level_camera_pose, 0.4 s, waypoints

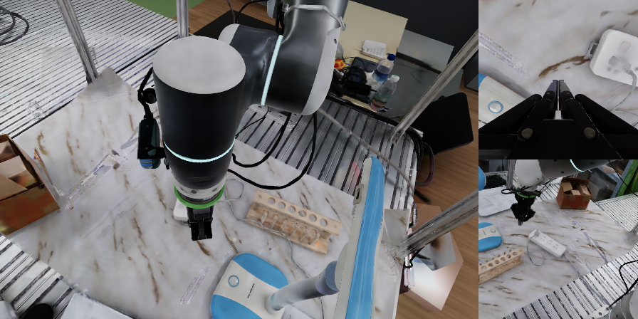R -24 601 241, 0 100 -2, -19 2 98, 0. Camera 692, 9 79 60, 99 -12 0
R494650310500600498481502598000

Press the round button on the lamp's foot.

R509649289518598496459511591000
